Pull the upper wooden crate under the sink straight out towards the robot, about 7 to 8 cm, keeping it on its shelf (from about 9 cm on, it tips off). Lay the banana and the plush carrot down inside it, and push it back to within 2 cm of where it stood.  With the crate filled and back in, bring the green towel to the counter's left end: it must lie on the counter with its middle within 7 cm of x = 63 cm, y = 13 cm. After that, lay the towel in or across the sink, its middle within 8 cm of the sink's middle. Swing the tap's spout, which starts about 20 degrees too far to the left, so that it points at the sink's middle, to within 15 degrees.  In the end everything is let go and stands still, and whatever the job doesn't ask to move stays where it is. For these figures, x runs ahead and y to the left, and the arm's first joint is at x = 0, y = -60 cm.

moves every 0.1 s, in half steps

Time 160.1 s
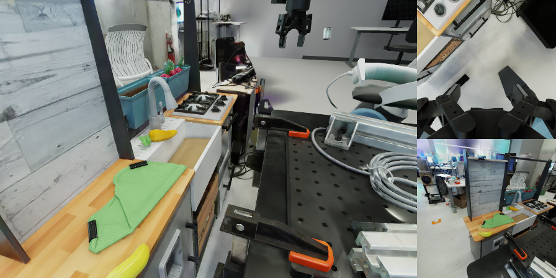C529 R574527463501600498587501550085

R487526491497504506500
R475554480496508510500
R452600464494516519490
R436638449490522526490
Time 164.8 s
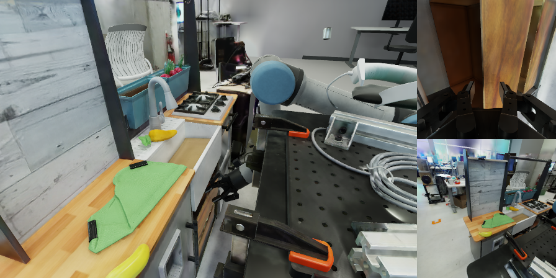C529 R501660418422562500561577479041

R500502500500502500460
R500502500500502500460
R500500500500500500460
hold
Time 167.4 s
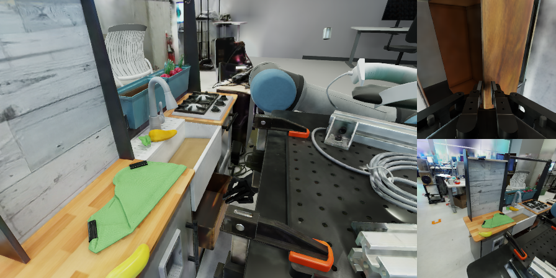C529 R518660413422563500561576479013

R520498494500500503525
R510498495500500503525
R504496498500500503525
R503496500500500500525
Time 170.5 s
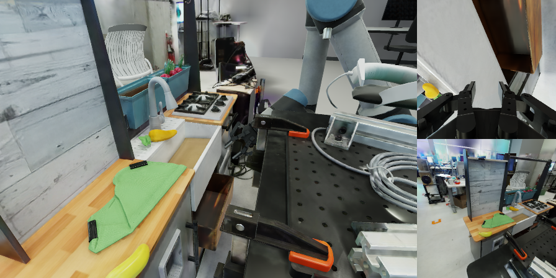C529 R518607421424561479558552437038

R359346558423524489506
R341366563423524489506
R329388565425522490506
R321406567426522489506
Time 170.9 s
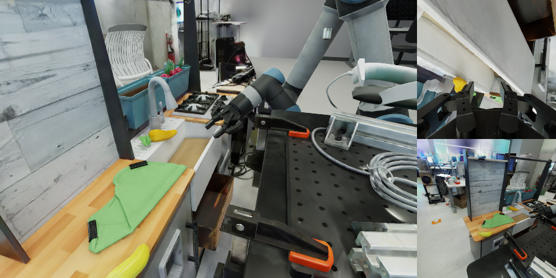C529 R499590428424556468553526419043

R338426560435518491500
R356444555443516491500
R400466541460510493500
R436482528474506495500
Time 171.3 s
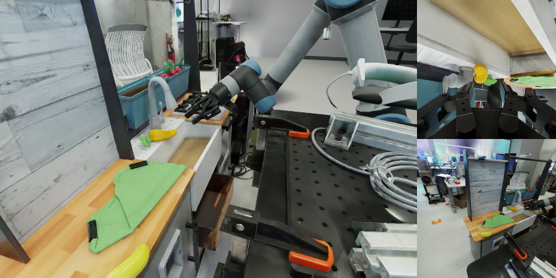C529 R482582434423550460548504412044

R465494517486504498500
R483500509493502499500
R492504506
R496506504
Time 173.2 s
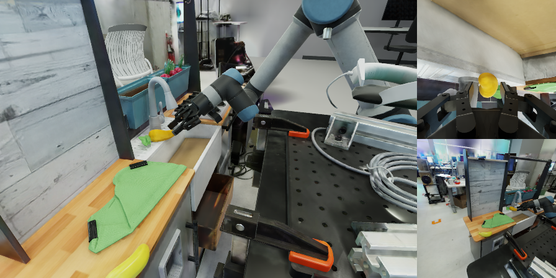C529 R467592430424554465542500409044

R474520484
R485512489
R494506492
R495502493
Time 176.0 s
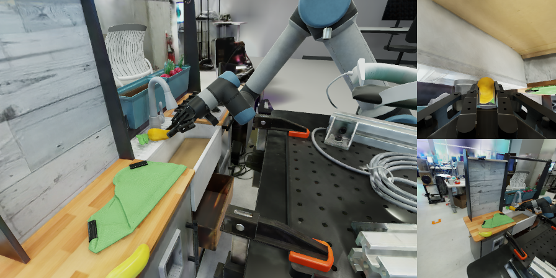C529 R464594428424555465542500409020

R542482498
R552476499
R558474502
R561472502
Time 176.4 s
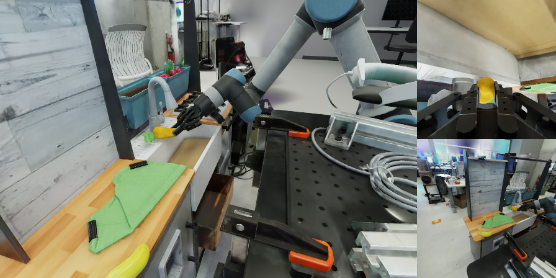C529 R470592428424555465542499409020

R582470505501506501490
R601466509501508499490
R639466511501518496490
R670464516501526493490
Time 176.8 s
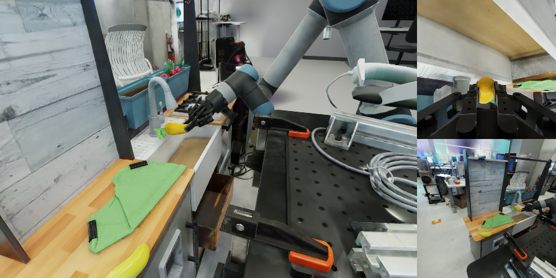C529 R479588428424555467540499408020

R697472513501538487490
R716478511501546484490
R724498502496554478490
R728514495492558473490
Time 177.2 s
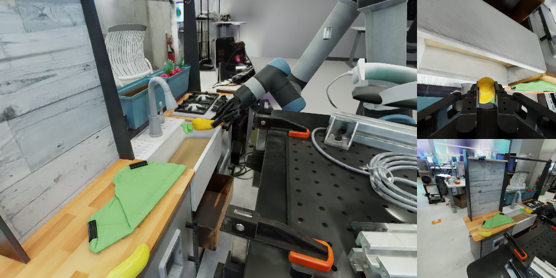C529 R507585429423561481522497402020

R713546490486560468490
R696574485480558465490
R656614484477554466490
R621644484475550466490
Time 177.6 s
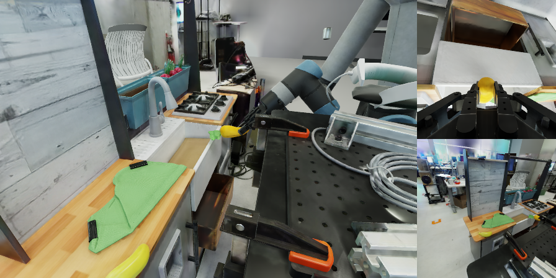C529 R528591428428569493499489401020

R582676485473546470490
R550700487473544473490
R524712486475538477490
R504720487478534480490
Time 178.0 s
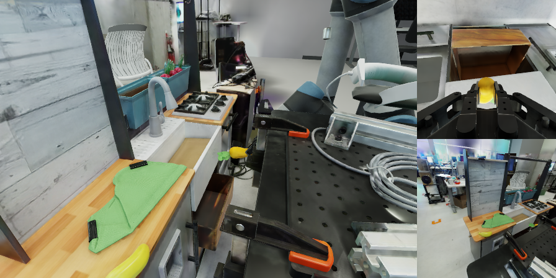C529 R537615426437578498477478405019

R467708491482528487490
R436694495486522492490
R395672504490518499490
R365654511494514503490
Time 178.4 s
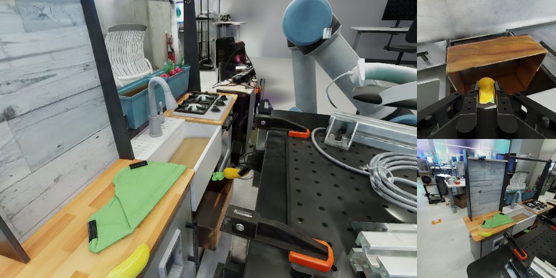C529 R530638425440580499466473410019

R348640517497510506490
R341632522499508507490
R350634524499508507490
R360638528499508504490
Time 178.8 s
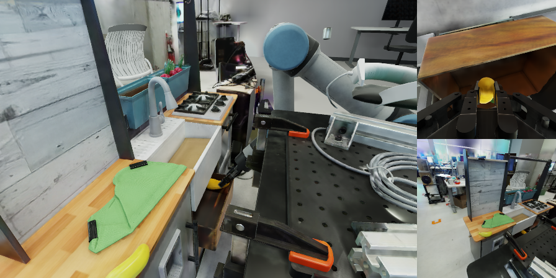C529 R512654428438578500463471411019

R381632529497508503490
R396626530499508501490
R419612526497508500490
R436600525497508500490
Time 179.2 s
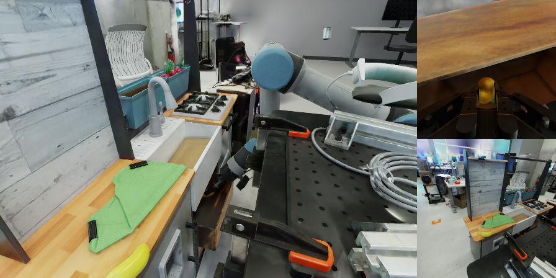C529 R499667431437578502461470413019

R458574519
R475550512
R488532508
R495518506
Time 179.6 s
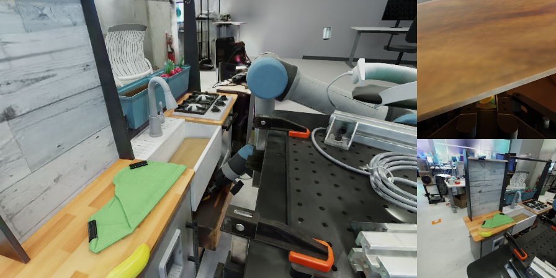C529 R494675433437577502459469414019

R499512504
R502510504
R503508503
R503506503
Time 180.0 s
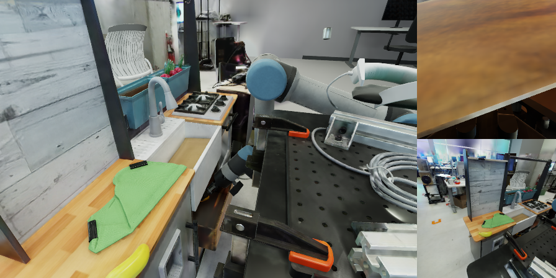C529 R494676433437578502459469414019

R501502501
hold
hold
hold
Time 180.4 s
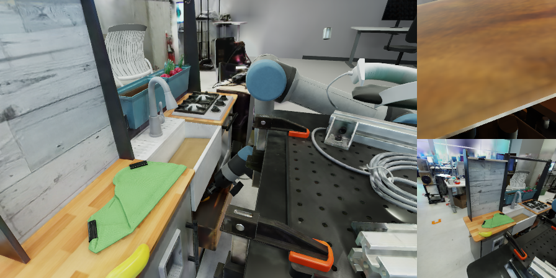C529 R494677433437578503459469414019

R500498500500498500525
R500498500500498500525
R500498500500498500525
R500498500500500500525
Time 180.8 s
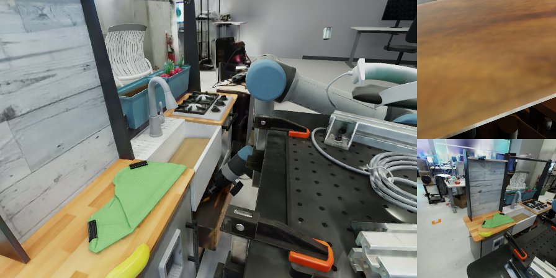C529 R494677433437578502459469414034

R500498500500500500519
hold
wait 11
R514482497
R530462495
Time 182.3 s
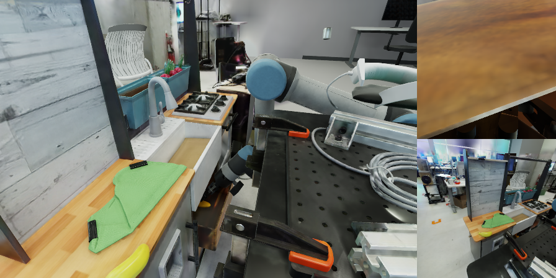C529 R494676433437578502459469414045

R544442491503498500500
R553428487
R561414481504494501500
R568402476506492500500
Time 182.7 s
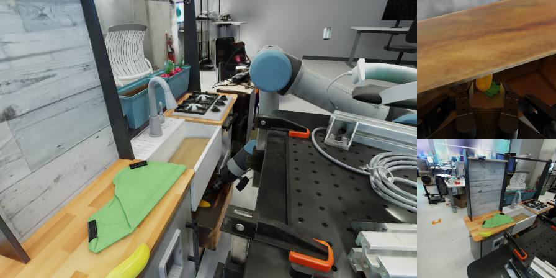C529 R500668432437578503460470413045

R588378472504486496500
R604358470505480491500
R621338478506474484500
R632326486509470478500
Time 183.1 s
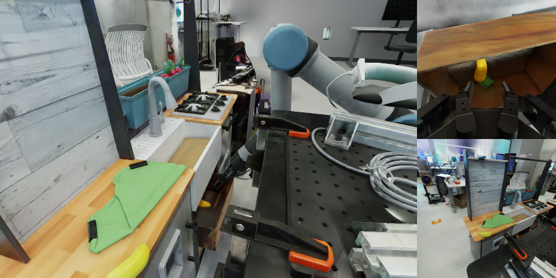C529 R512651429440580500465474410045

R626314499510466474500
R616304507512466473500
R591294513512466470500
R569286517512468470500
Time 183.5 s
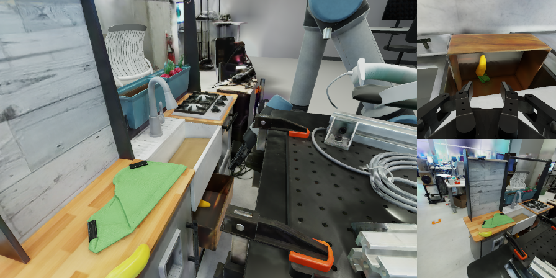C529 R524631429448586497474481405045

R543278521510472471500
R525274523510474471500
R512270525512474473500
R502266527512476473500
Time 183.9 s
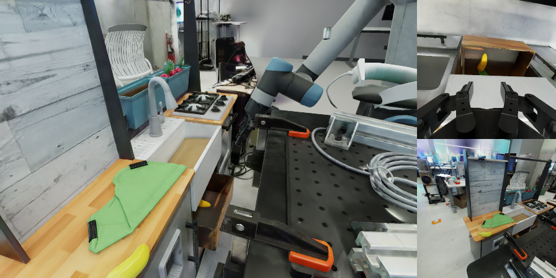C529 R528605432460591495484488402045

R497264527510476474500
R493262529510476474500
R483262528510474474500
R476264529510474474500
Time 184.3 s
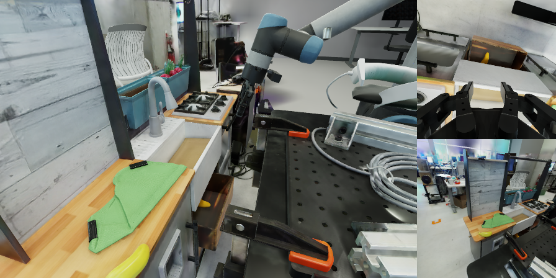C529 R526573436472596496494494400045

R460266531509472476500
R447270530509470476500
R430276531509468478500
R416284532509468478500
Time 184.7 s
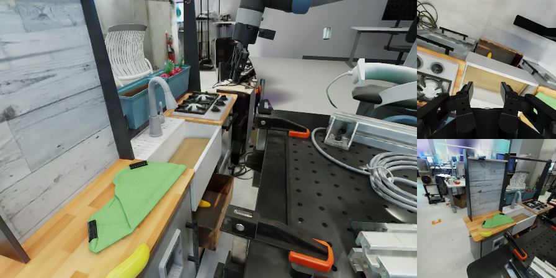C529 R520545440482598497506498400045

R404292534508466480500
R395298534508466480500
R387302534505466480500
R384304534505466480500
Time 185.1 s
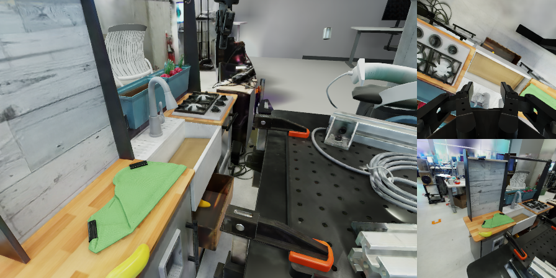C529 R508520444491600498520500402045

R382312533505466480500
R387320531505466483500
R401352528504474487500
R415382522502482491500
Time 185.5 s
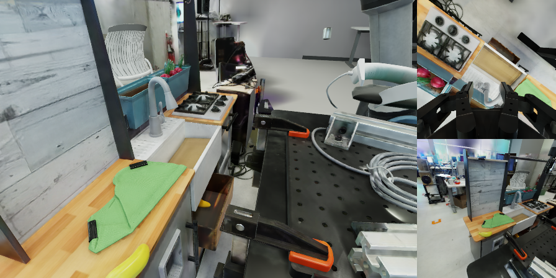C529 R494497449498600500532500405045

R436420517501490493500
R451446512501494496500
R440462515505498513500
R424468520508498529500
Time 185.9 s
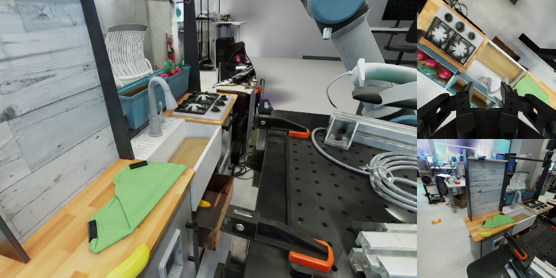C529 R487487451498600501535502406045

R426480519512500541500
R433490517513500545500
R474540493503492544500
R514588470492484539500
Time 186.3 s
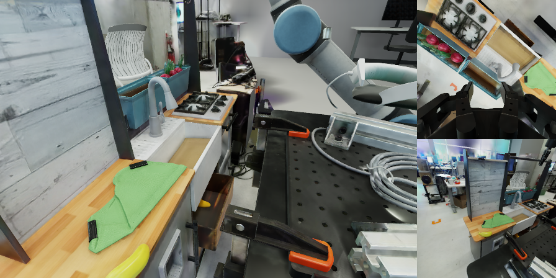C529 R479485453480598505534512407045

R549632444482474538506
R572666428472468537506
R579686412468462538509
R578696403465460538509
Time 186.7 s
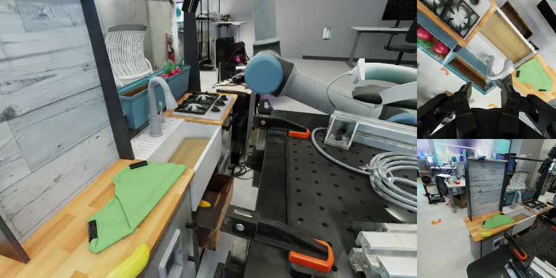C529 R484499446467594495542510410050

R568698391462458538507
R558696384459456538505
R543692377458456540505
R532688371455456540500
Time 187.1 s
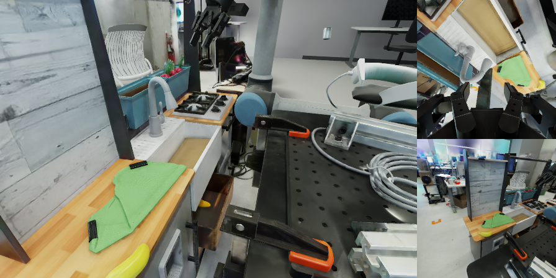C529 R492525431454584470558503419056

R522680368455456540500
R514674366455456540500
R511652382460462534500
R509632396466466531500
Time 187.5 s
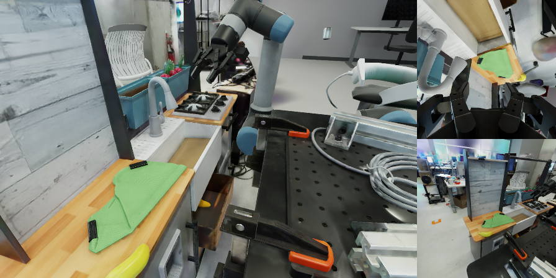C529 R494545415449568447572500430058

R507594428475476521500
R507560452485484513500
R505536472490492507500
R502520486496496504500
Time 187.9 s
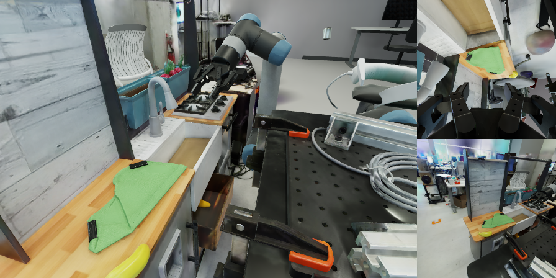C529 R495553409449560438577500436058

R500512492
R500508494
R500506497
R500504497
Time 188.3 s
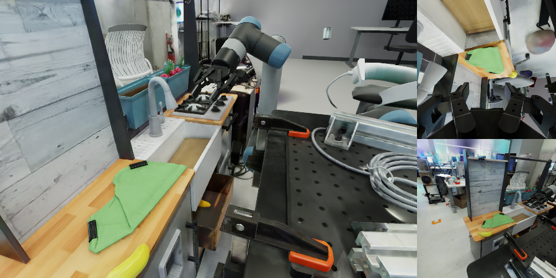C529 R495554408448559438577500436058

hold
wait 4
R492502476501498496500
R484508450503494494500
R469514406505490491500
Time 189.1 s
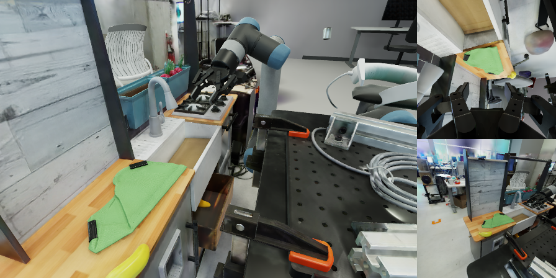C529 R494556405450560437578499437058

R457520370507486490500
R447526339509482487500
R440530317511478488500
R438534304512474487500
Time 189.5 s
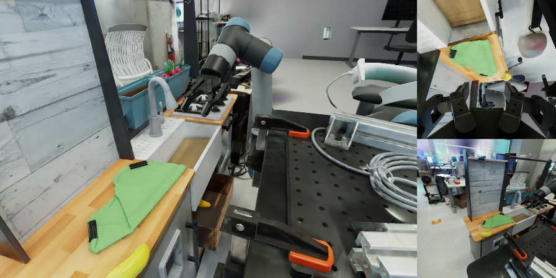C529 R488559388458564436582497443058

R437536297511472488500
R435540296511470488505
R437542294509468490505
R437546294510464493505
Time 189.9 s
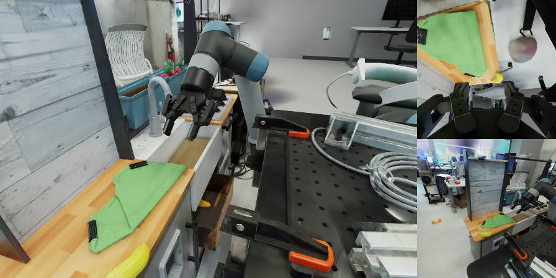C529 R480564363470569435588495454060

R437548294508462494505
R437548300508460494500
R440548306507460495500
R448542329506464497500
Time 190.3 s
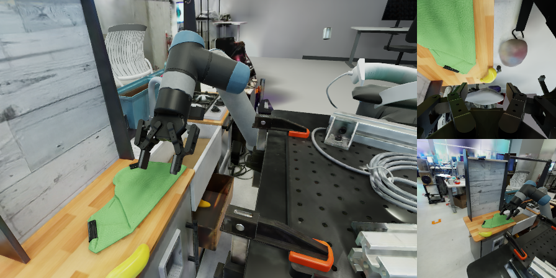C529 R472571339483572433595493468063

R454536352506468497500
R469524395504478498500
R480512433501486499500
R490502464500492500500
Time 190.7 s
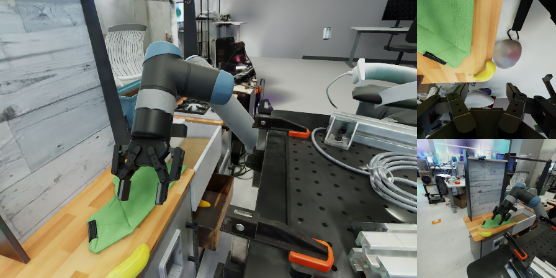C529 R468575325491573433597492478063

R494496483
R497494492
R498492496
R499492499
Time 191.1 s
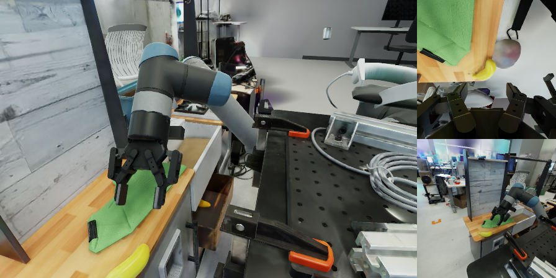C529 R467575323492573433598492479063

R500494500
R501496501
hold
hold
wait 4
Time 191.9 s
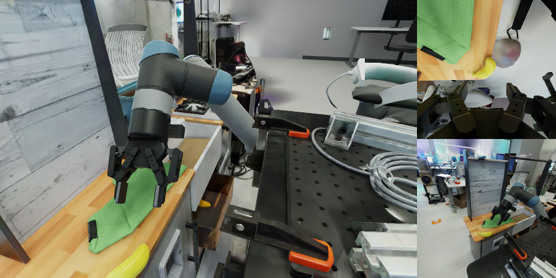C529 R468574323491573432598493480063

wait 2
R499504501
R499526486500504500500
R499550472501506501500
R500572456501506501500
R502588442501508501500
R503588440501506501500
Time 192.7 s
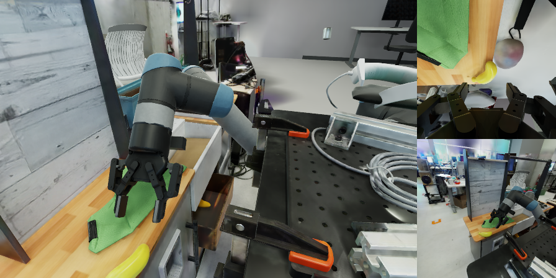C529 R467581319489573433597493477063

R503584440
R502574445
R502566448
R501550460
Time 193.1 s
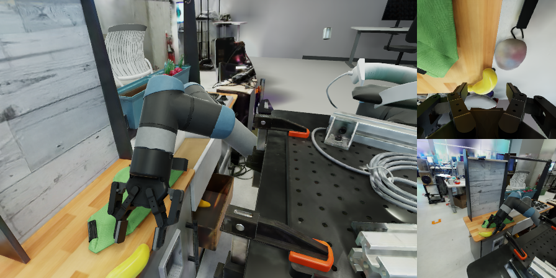C529 R468589313488573433597494475063

R502536472
R501524482
R501516490
R501510493
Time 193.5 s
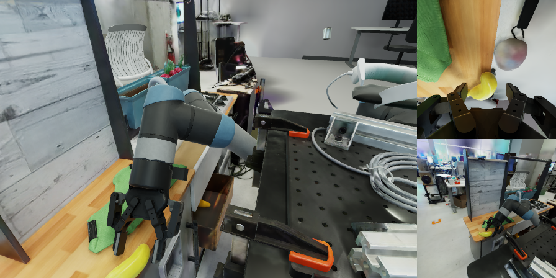C529 R468593310487573433597494475063

R500506497
hold
hold
R500496503
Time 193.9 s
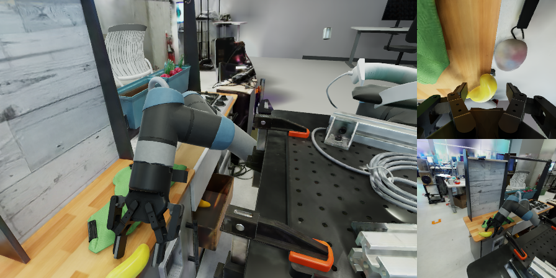C529 R468594309488574433597494475063

R500496503
R500496503
R500496503
R500496503
R500496503
R499496501
R499496501
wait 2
R499498501500500500460
R500498500500500500460
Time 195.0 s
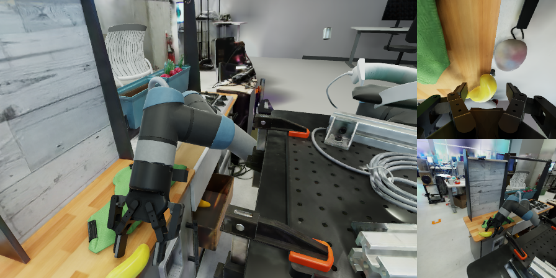C529 R468594310488574433597494475063

R500498500500500500460
hold
R500498500500500500460
R500498500500500500466
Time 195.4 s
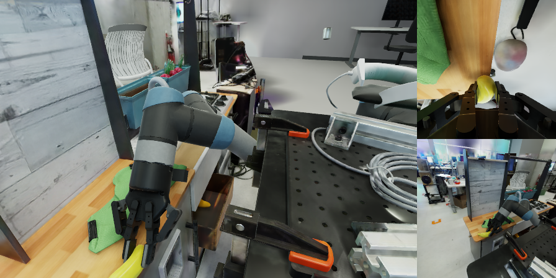C529 R468594310488574433597494475025

R500498500500500500475
R500498500500500500476
R500498500500500500476
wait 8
R499488507
R501474514
R501458528
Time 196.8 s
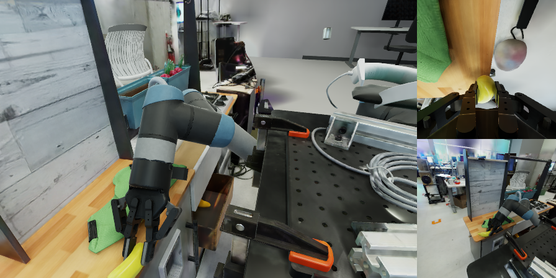C529 R468592311488574433597494475024

R504444539501502499490
R517432573500508497490
R530424601500512494490
R554430637498520490490
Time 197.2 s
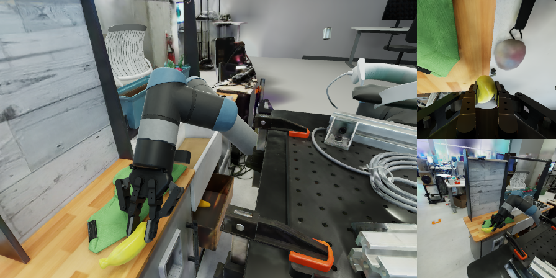C529 R469585318487574434596492473024

R574440661499526486490
R596460679501534484490
R615480688501540482490
R628500692501546482490
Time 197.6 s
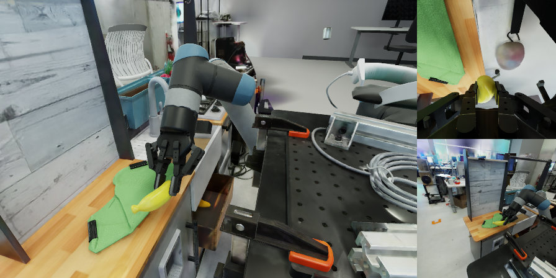C529 R479578339483575436591487461024

R636514691502548480490
R642530688504552481490
R646540687505554480490
R646558678505556480490
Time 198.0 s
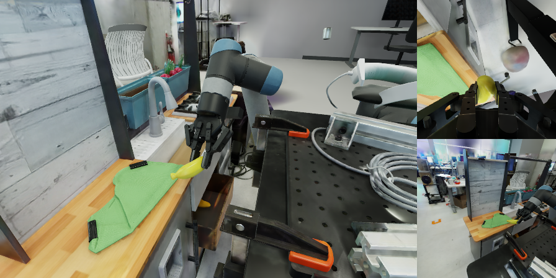C529 R494578359477576440581482445024

R644570671506558479490
R632594652506562479490
R621614634509564478490
R602650611510570477490
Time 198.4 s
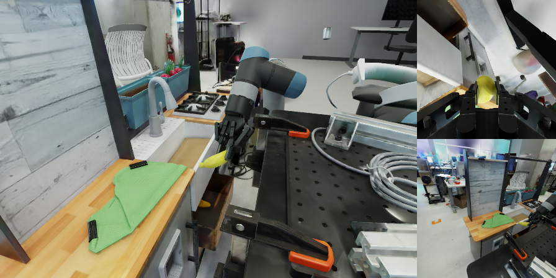C529 R510587379469580449564477426024

R586680596515576475490
R560706577516580474490
R539722566517582475490
R506722555520582475490
